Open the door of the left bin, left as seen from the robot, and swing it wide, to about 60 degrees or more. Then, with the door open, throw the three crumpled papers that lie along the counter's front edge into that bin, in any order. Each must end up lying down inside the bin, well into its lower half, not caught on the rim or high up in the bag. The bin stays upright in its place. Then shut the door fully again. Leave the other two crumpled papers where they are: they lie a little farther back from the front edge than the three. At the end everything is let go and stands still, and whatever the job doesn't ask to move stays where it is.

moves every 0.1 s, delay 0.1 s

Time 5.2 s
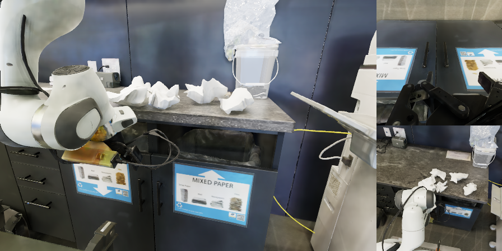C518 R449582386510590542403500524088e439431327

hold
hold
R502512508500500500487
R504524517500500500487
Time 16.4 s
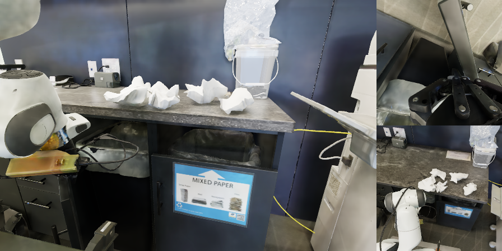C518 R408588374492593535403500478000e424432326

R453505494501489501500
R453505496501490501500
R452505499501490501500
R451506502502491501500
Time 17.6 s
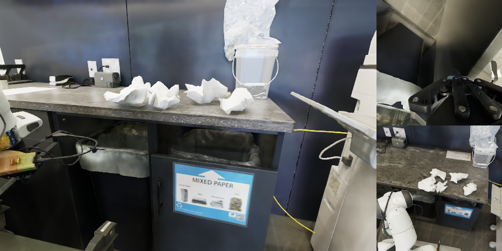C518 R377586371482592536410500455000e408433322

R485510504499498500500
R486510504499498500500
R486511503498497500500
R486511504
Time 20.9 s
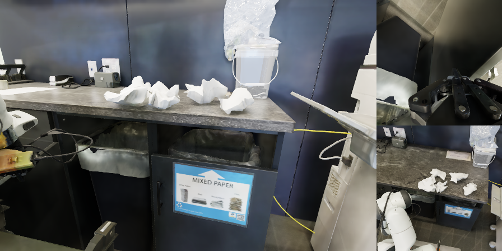C518 R377581376479588543412502453008e411432322

R555446510516490503534
R560446508518486502525
R562446508519484501538
R563446508519483500528
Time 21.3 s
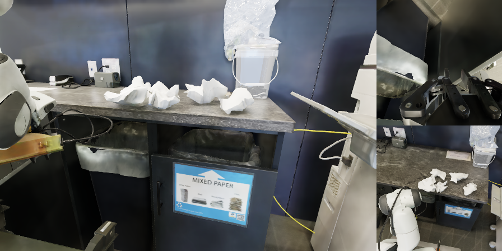C518 R391567380471580552418508443039e425426322

R561446509519483500539
R560445510519483500530
R559443511517484498531
R558442511516487496521e554471470
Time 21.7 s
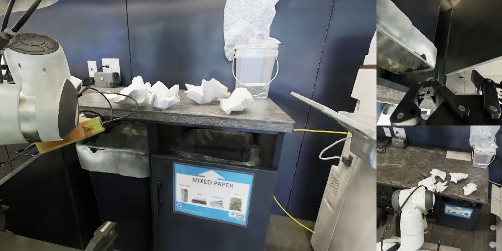C518 R412551383460570560432521430081e444419318

R556440512513490493512e543463459
R555439512510493491500
R554440510507494488500
R555440511506495487500
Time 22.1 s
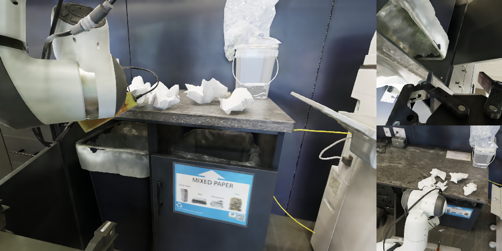C518 R426536385459566563440533427088e453411308

R557440514506497487500
R560442518506498487500
R556453523505498489500
R551464526504499490500
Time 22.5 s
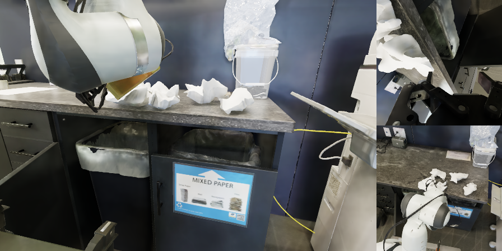C518 R444518388466568565451546426088e456401294

R545474528503499492500
R533484524502499495500
R528491524502499497500
R524496523501499498500
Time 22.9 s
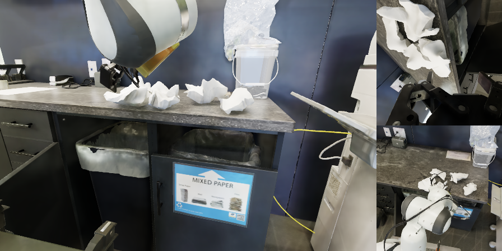C518 R454512393470568567456552427088e457400291

R522499522501499499500
R520502521501499499500
R518504519
R515505517
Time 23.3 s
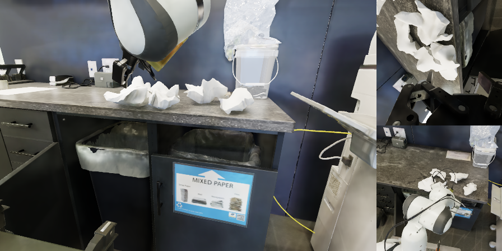C518 R459510396472568568458555428088e458401292

R513505515500500501500
R512504514
R511503514500499501500
R511503513
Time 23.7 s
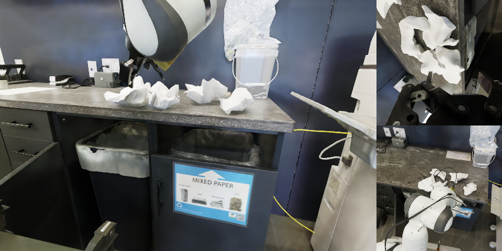C518 R462510398473568568460556428088e459402293

R509503512
R506504510
R504505508
R502505507
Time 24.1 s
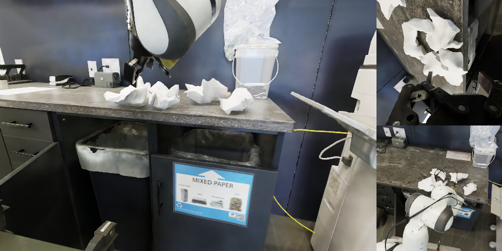C518 R463510400473568568461556427088e460402294

R502505507
R502504507
R502503506
R500502504
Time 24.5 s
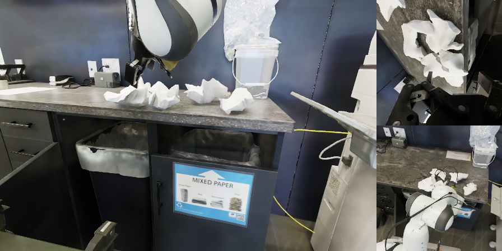C518 R464511401473569567460555427088e460403296

R499500502
hold
R499498499
R499498499
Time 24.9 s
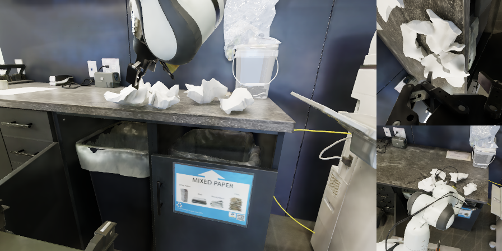C518 R464512402471568567459555427088e461405297

R500498499
R500499499
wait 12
R494509508500501499500
R487520517
R486523519
R482533526
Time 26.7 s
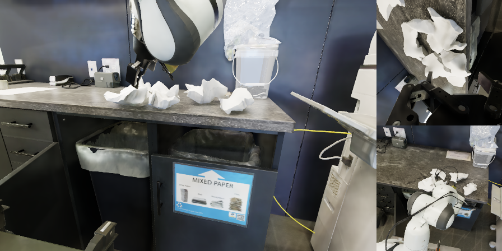C518 R462512404471567568459555428088e461405298

R482540531
R488533526
R491530526
R494527527
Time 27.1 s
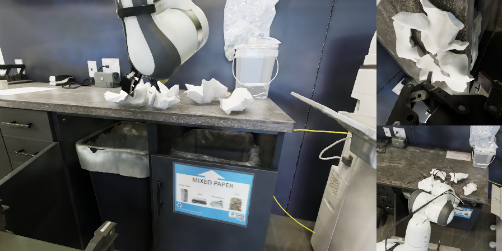C518 R458520409471568567458554427088e461409303

R497521523
R497516519
R498512514500500498460
R499510512500500498460
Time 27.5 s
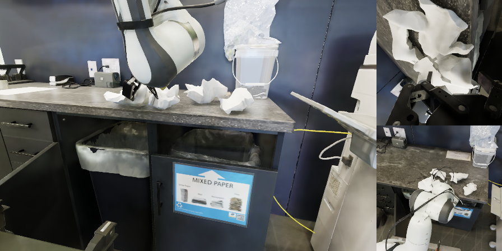C518 R457523412471568567458554427085e462412306

R499509511500501498460
R499510510500501498460
R498509509500500498460
R498507506500500499460
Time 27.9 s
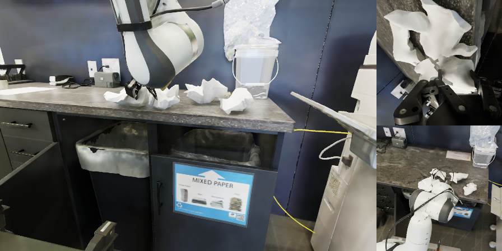C518 R457524414472568568459555428045e462412307

R499505503499500499460
R498507499498500500465
R498507498498500500465
R498507498498500500465
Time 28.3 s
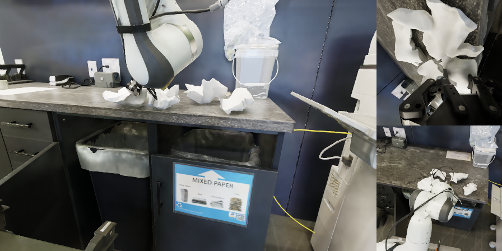C518 R458523415473568568459556428035e462413307

R498507498
R498507498
R498507498
R498507497
R497497496
R497487494
R497477482
R497467469
R499469471
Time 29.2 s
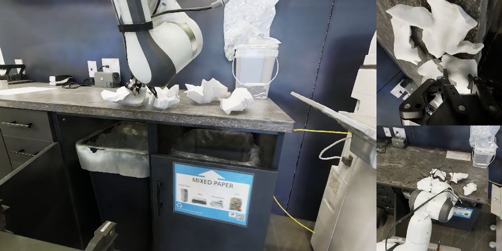C518 R456521414472568568460556427035e461411306

R501474473
R503482478
R503489481
R503492483
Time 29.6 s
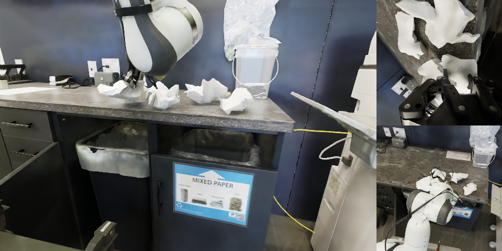C518 R456517411472568568460556427035e460408302

R503493485
R503492487
R503493491
R502495495
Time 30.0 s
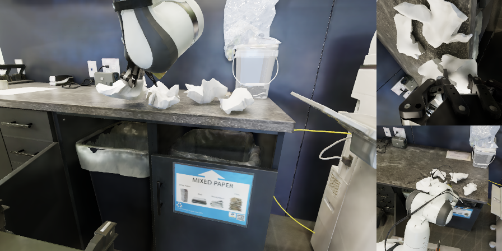C518 R456515408472569567459555427035e459406300

R501498498
hold
R500502502
R500503502
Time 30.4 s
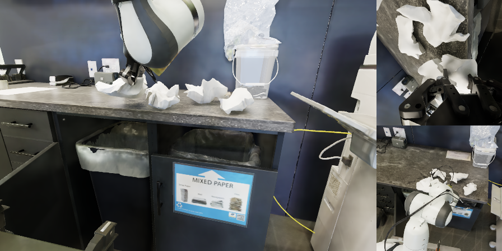C518 R457515407473569567459555427035e459405299

R500502503
R500502503
R500502503
R500502503
R500502503
R500502503
R500502503
R500501503
R500500503
R499499503
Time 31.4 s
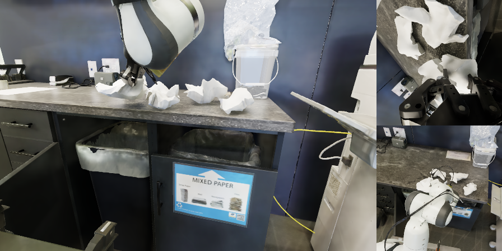C518 R457515407473569567459555427035e459405299

R499498502
R499499501
hold
hold
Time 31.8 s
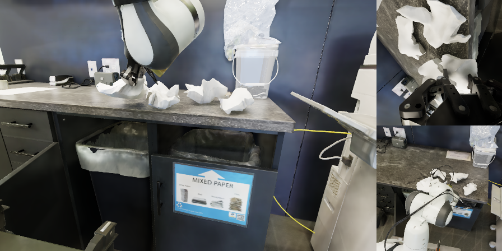C518 R457515408473569567459555427035e459405300

hold
R485498493501498501490
R471497488501497502490
R459496481501496502490
R465495481501497502490
R463493477
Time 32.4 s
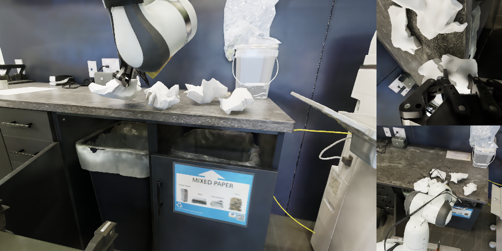C518 R448516406469568566461554426034e457405299

R462491474501498501490
R458491470500498501490
R466491473
R466493471500499501490
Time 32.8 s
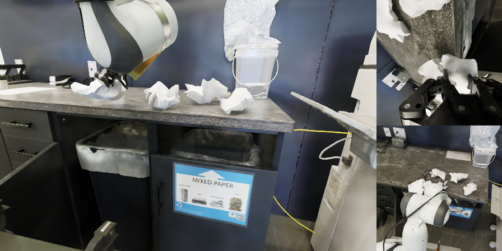C518 R436516402465568565462553424034e454403298

R466495470500499502490
R461498467
R468498472500499502490
R468502471499500502490
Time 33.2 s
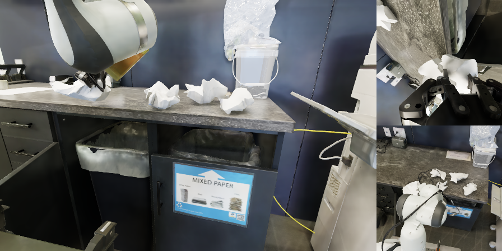C518 R424516395461567563462551423034e451401296

R468505471498501502490
R466509469498501503490
R472507473
R477514473497503502490
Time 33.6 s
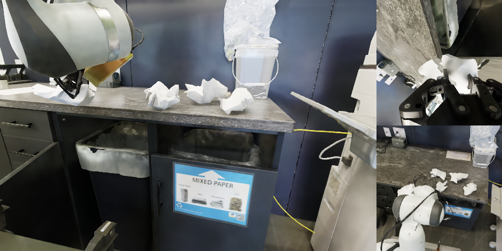C518 R415520390458567561460547421034e448400296

R481522475496506502490
R480530474494507503490
R484527477496505503490
R491533481496508503490
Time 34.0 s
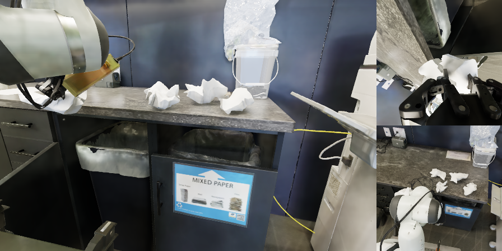C518 R409526385459569560454541421034e445402299

R500539485496511503490
R502547486495514502490
R501537487496510501490
R504538492497511501490
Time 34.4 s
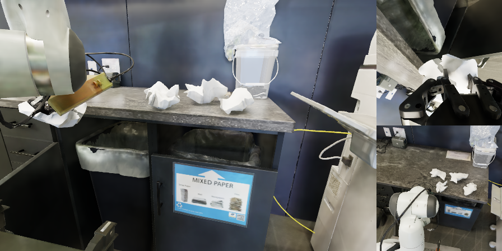C518 R408538383464571561443534426034e442408307

R510539497497514502490
R513538500497515501490
R514541506498517502490
R515543512498520502490
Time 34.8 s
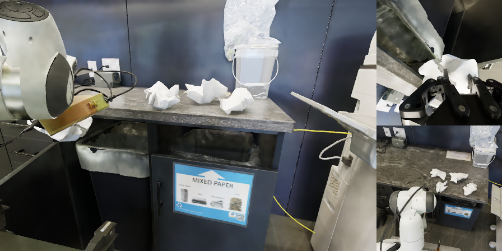C518 R411548382470572562432530433034e439414314

R513534512499516502490
R514532518500518503490
R518530523501522504490
R522527531502525504490
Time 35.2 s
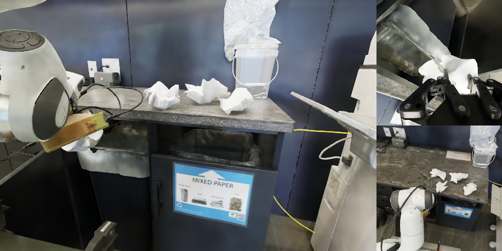C518 R415557387480572566420526447034e436423322

R522524536503526505490e488534521
R519519541505525505490e486533518
R519515544506524504490
R515511536506519502490
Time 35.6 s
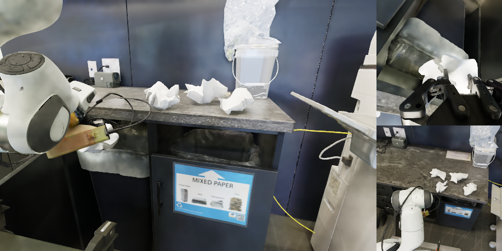C518 R422563400494569572407522472034e434433327

R510510538507517502490
R507509540508517501490
R506509542509517501490
R503509545510515500490
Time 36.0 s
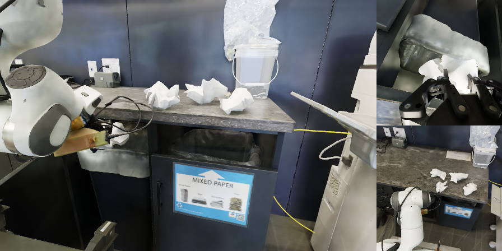C518 R424565410503565576403520487034e430439330

R501509543510513500490e465538508
R501509539510512499490e465537505
R503507529508509498490
R502507524507507498490
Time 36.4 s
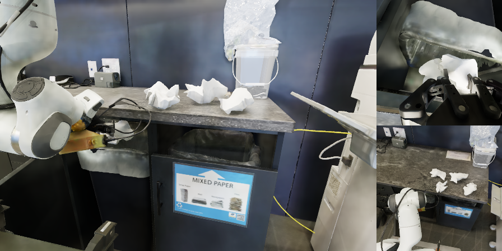C518 R423567422511559580402519500034e424447332

R504505521506506498490
R506504518506506497490e475522499
R506503515505505497490e473519497
R504503512505504497490
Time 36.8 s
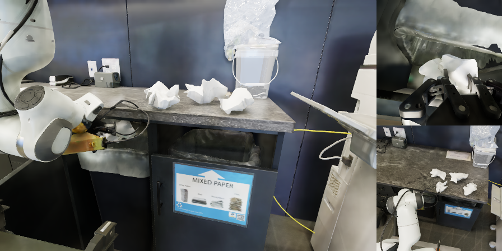C518 R423568428515555583402518506034e419453333

R502503510504504497490
R503503510503504498490
R504502510503504498490
R504501509502503498490e478511495
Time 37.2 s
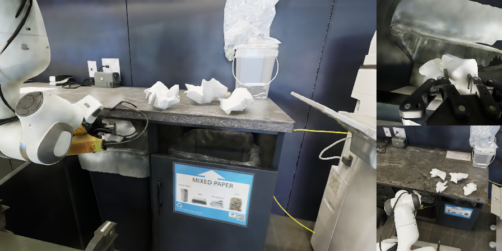C518 R422569431517552584402518509034e415457333

R505501505501502497490e479508494
R504502502500502497490
R503502499500502497533
R503502499499502498533
